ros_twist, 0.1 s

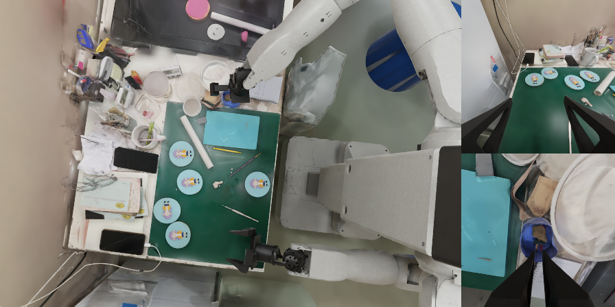R 490 -305 44, 12 2 -99, 17 -98 0, 14. L 452 232 152, 95 -2 -32, -2 -100 1, 89. Camera 483 -13 1214, 0 -6 -100, -99 -11 0

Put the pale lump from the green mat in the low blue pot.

right_twist: {linear: {x: 0.017, y: 0.120, z: 0.036}, angular: {x: -0.02, y: 0.00, z: 0.18}}
right_gripper: {position: 0.044}
left_twist: {linear: {x: 0.000, y: 0.000, z: 0.000}, angular: {x: 0.00, y: 0.00, z: 0.00}}
left_gripper: {position: 0.089}
